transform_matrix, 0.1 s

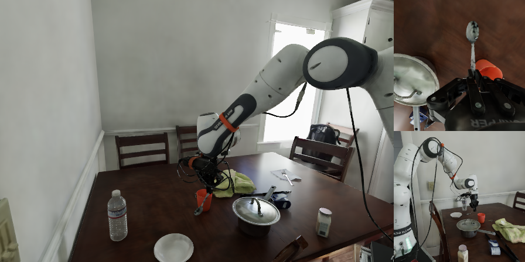R 616 -89 138, -2 -8 -100, 100 3 -2, 12. Camera 179 566 581, 61 -77 -22, -78 -62 3
matrix: -0.034 0.999 -0.020 0.616 0.996 0.033 -0.083 -0.089 -0.083 -0.023 -0.996 0.138; gripper: 0.012

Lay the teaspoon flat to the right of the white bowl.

matrix: -0.016 1.000 0.001 0.596 0.994 0.016 0.112 -0.058 0.112 0.002 -0.994 0.109; gripper: 0.000
